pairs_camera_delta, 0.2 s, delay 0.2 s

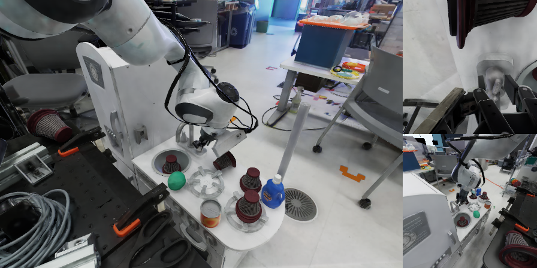R 11 46 840, -18 46 87, -76 50 -42, 31. Camera 595, 3 -81 -59

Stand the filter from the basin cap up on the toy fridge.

position x=-31 y=+1 z=-58 rotation rx=-3.2 ry=+7.5 rz=+9.9 grip=+40
